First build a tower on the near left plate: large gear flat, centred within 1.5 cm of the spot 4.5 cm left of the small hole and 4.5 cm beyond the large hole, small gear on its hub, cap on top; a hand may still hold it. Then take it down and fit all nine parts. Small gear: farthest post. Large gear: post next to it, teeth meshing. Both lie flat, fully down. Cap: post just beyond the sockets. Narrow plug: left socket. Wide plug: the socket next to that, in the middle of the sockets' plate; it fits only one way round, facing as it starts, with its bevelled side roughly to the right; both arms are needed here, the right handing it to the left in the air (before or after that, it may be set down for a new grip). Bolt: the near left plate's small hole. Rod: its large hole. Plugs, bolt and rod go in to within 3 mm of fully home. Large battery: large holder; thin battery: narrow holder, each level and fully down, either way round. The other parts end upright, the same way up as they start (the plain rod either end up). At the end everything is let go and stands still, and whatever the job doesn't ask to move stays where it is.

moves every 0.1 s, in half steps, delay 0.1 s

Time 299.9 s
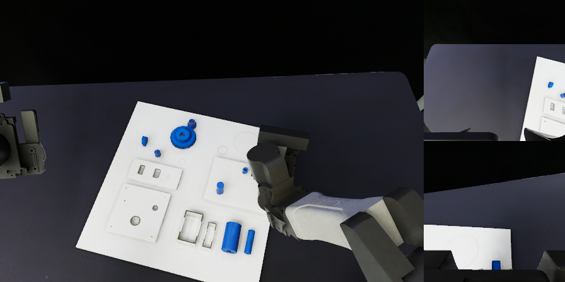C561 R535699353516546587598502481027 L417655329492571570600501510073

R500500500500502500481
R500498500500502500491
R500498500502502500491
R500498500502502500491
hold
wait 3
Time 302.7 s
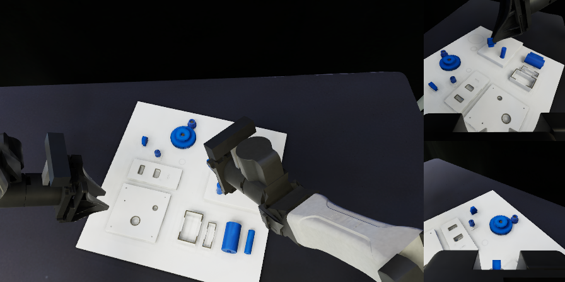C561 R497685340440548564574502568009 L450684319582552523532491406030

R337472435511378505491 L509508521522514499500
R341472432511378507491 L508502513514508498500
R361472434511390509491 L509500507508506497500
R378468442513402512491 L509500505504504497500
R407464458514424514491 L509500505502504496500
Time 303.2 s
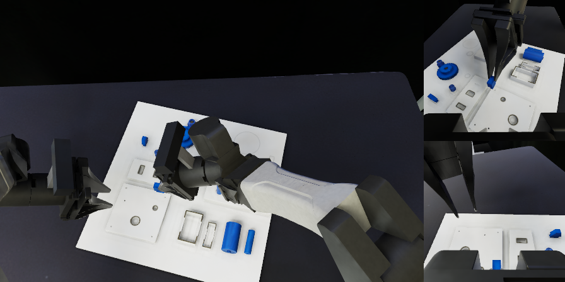C561 R471689328415552509514505599009 L451686321584550521524501403030

R425464472514442516491 L509500505
R452464484512462516491 L507500505
R467466492510476513491 L503496504
R477470493509484511491 L501496504
R478472497507488509491 L499496504
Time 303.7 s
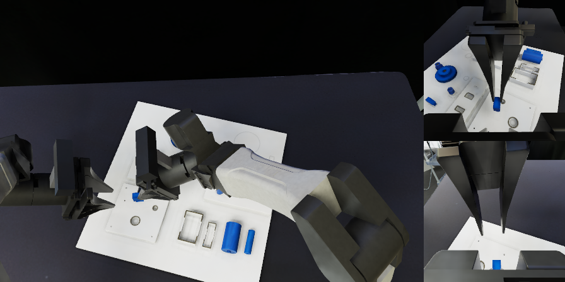C561 R462688323414549488488503599009 L452687321585549520523501403030

R480474497505490509491 L499498504
R480474497505490509491 L499498504
R484478498505492507491
R490486497503494504491
R496494498
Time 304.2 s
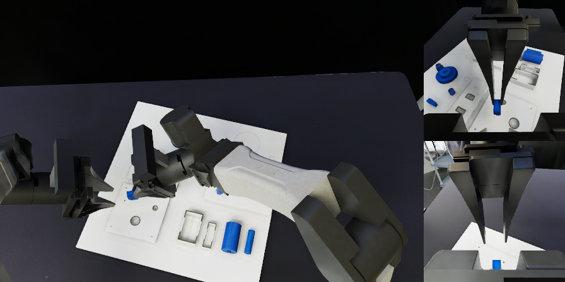C561 R460685323413547486484500599009 L452686321585548520523502403030

hold
hold
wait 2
L510502501
L520504503498504498500
L530508502497504496500
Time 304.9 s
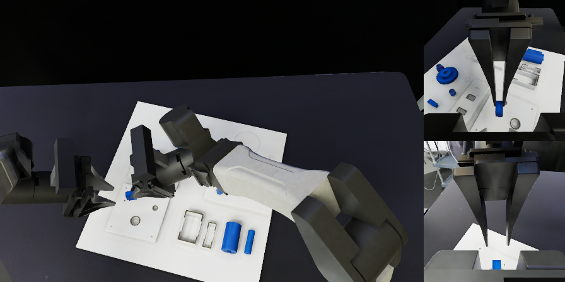C561 R460685323413546485483499598009 L453686322585548520522502402030

L532510502495504495500
L532510500493504495500
L531512496491502495500
L519510496493500495500
L509508493492498497500
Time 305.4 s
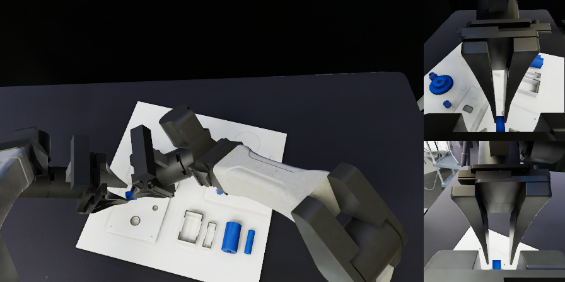C561 R460685323413546485483499598009 L459687324587547516517502402030

L503508490492498497500
L501508492494498497500
L501508492494498497500
L501506492
L501506492
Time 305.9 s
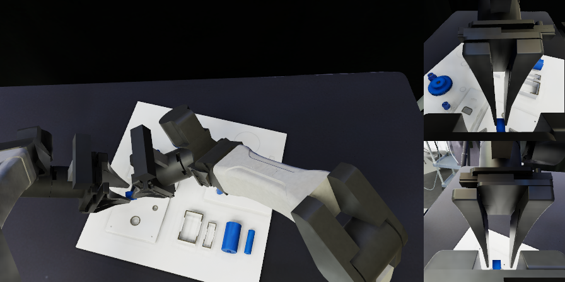C561 R460685323413546485483499598009 L459688324587547516518501402030

L501506492
L501506494
L501506494
L501504494
L501504496
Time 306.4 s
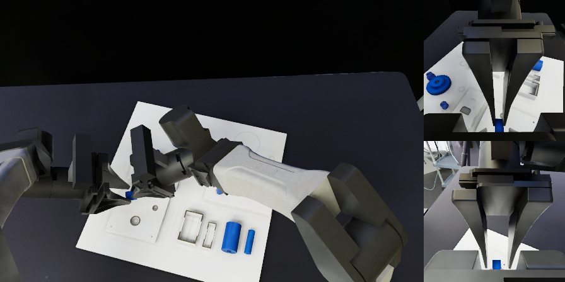C561 R460685323413546485483499598009 L460688323587546516518499402030

hold
hold
hold
hold
L500498500500500502470
L500498500500500502470
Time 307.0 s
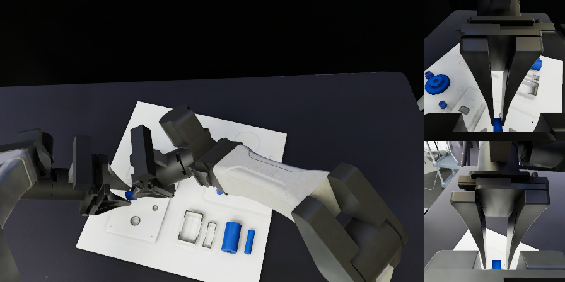C561 R460685323413546485483499598009 L460688323587546515518498402023

L498498500500500500485
L498498500500500500491
L500498500500500502491
L500498500500502502491
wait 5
L498498504
L499498504
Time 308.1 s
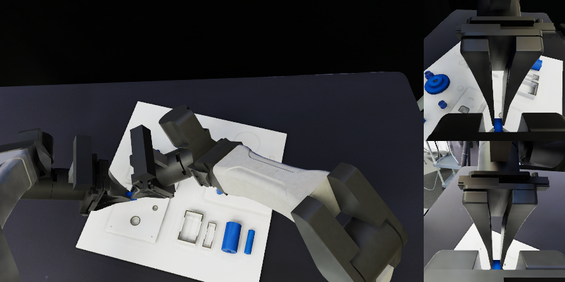C561 R460685322413546485483500598009 L460688323587547515518498402009

L499500504
L499500504
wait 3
R500500500500500500518
R500500498500500500518
R518490502500500500517
R536482505
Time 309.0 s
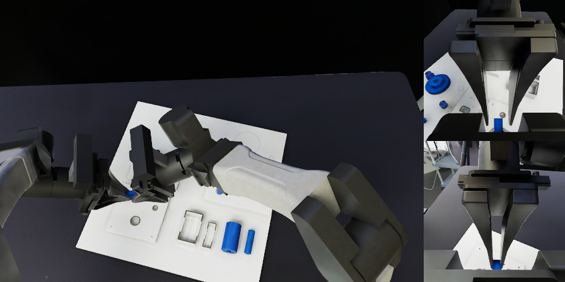C561 R460685323413547485483499599029 L460688323587547515518499402009

R558472503498504500500 L500518500500506500491
R575456510500508500500 L500534500500512500491
R605456497493530491500 L500552500502518502491
R623468483486548482500 L498558500506522503491
R642484474477568473500 L500546502508518503491
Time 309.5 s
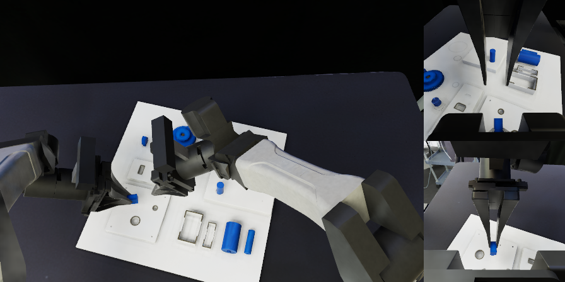C561 R472680325414551493492501600028 L460694322588547509513495401009

R652494479474582466500 L499532504510514503491
R659500484472590464500 L499518504510508501491
R661502488473594462500 L499512506508506501491
R663504490475596462500 L499510504506504501491
R663504488475596462500 L499506504
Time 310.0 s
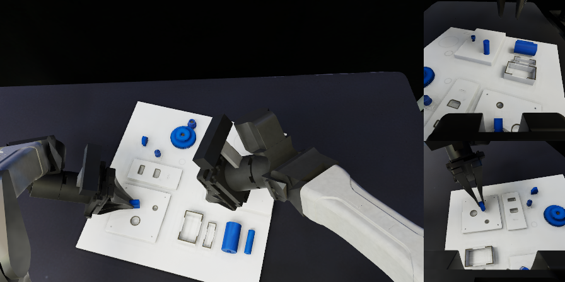C561 R499676320429568520535510593028 L460700322588547504506497400009

R663506486476594463500
R661506486478592465500
R638502489484582470500
R618496493487572474500
R583492496494556481500
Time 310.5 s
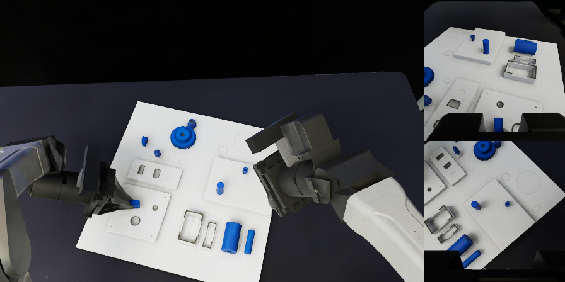C561 R533676317471589536584506554028 L459700322588547504505498400009

R558486503500542488500
R531484506504526497500
R518484504504516501500
R508486501504510502500
R504488501503508504500
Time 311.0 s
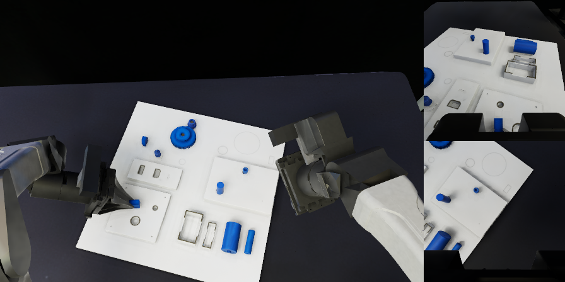C561 R542677316486592537593499538028 L459700323588547504505498400009

R502488500503508504500
R502488500503508504500
R500490500501506504500
R500494500
hold
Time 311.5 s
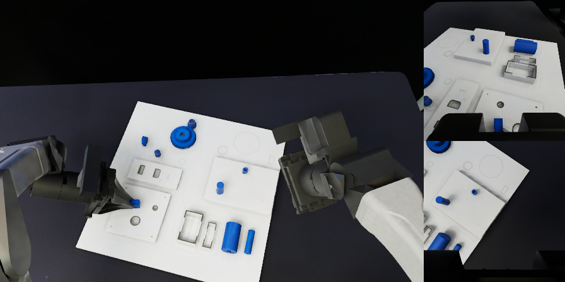C561 R543675316486591539594500534028 L460700323588548504505499400009

hold
hold
L500500498500500500519
L500498500500500500518
L497486512506500501517
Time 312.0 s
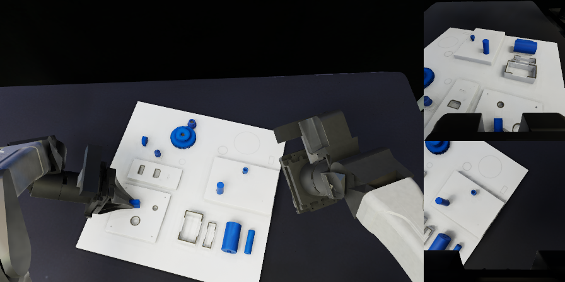C561 R543675316486591539594500534028 L460700323588548504505499400010

L495474522512500502500
L496454520512500502500
L496434516508500501500
L498410512506492503500
L498392514509484505500
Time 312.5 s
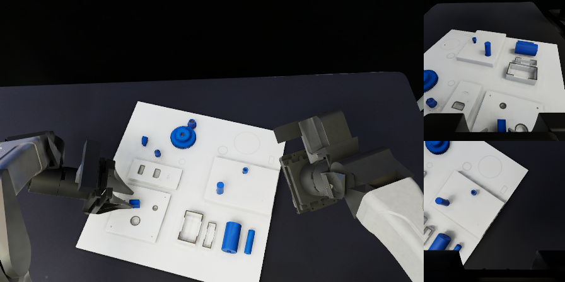C561 R543675316486591539594500533028 L459697324588548504505499400028

L501410510501458508500
L503440504491436511500
L511478473465414504500
L514510451444402497500
L509524449438392494500
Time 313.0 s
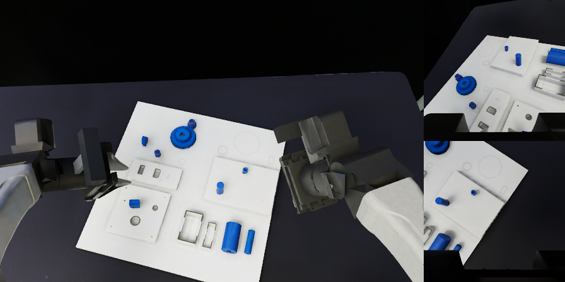C561 R543675316486591539594500533028 L459684332577553536531517407028

L501528458442386497500
L492528467450382500500
L485528476459380503500
L478526481466380502500
L474520485470378500500
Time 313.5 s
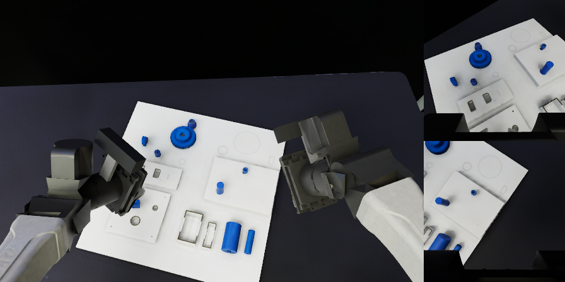C561 R543675316486591539594500533028 L464688327545568558580500439028

L471512490477378493508
L471502492481380488508
L476492501486382482505
L483484510491384479500
L490480517495384475500
